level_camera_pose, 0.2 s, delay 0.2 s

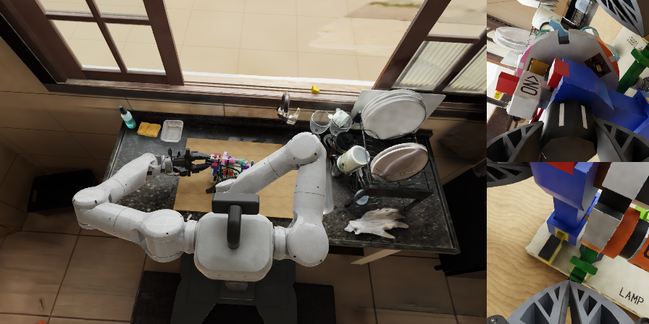R -84 1133 487, -18 82 54, 95 0 32, 0. L -143 1093 583, 97 16 17, -8 91 -41, 42. Camera 1209, 1 88 47, 100 -1 0
R479783372482582554595500532000 L464773396597516517492591459042

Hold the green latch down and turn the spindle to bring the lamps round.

L464773396597516519493591459056
